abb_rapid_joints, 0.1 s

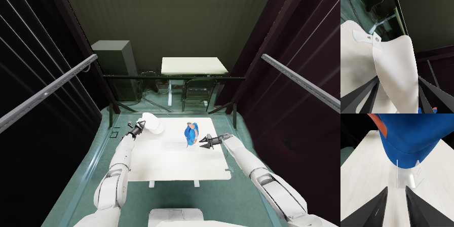R joints -23 -25 26 45 -5 25 76, 578 -202 76, 2 89 -46, 100 -2 1, 37. L joints 26 9 9 -34 50 25 36, 766 297 106, 88 -44 -21, 2 -40 91, 70. Torso joints -171. Base. Camera 158 59 912, 68 -1 -74, -1 -100 0
T_ROB_R: MoveAbsJ [-23.3,-25.3,26.3,44.9,-5.4,24.7,76.0], vmax, fine, tool0;
T_ROB_R: g_MoveTo 37.0;
T_ROB_L: MoveAbsJ [25.8,9.3,9.4,-33.8,50.4,24.8,35.5], vmax, fine, tool0;
T_ROB_L: g_MoveTo 70.4;
Set_torso [-171.1];
Set_base [0.0,0.0,0.0];

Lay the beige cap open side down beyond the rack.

T_ROB_R: g_MoveTo 38.2;
T_ROB_L: MoveAbsJ [20.9,3.7,11.9,-42.5,52.3,19.6,27.1], vmax, fine, tool0;
T_ROB_L: g_MoveTo 58.3;
Set_base [-0.1,0.0,0.0];
